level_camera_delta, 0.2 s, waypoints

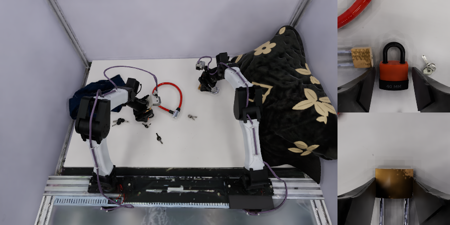R 162 946 722, -64 71 29, 42 0 91, 57. L -164 946 531, 50 86 7, 19 -2 -98, 58. Camera 965, -4 87 50, 100 4 0

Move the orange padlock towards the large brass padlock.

R500500500500500500459 L499502499500500502501
